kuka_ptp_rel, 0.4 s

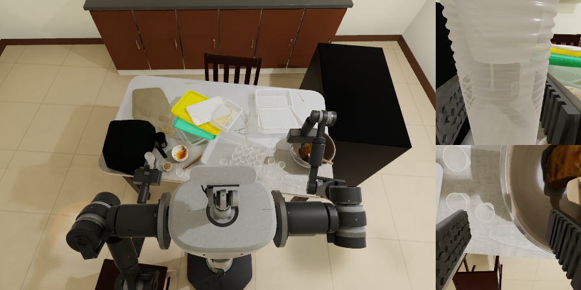R joints -69 75 101 -108 13 130 -5, 484 -433 199, 2 -1 -100, -3 -100 1, 56. L joints -53 -98 100 -111 8 -14 4, 435 382 136, 100 -9 -1, -9 -100 2, 42. Camera -179 15 1399, 49 -1 -87, -2 -100 0

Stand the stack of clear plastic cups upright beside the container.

R: GRIP(55.6)
L: PTP_REL {A1 0.70, A2 -0.19, A3 -0.75, A4 0.08, A5 -0.87, A6 -1.13, A7 1.19}
L: GRIP(37.7)
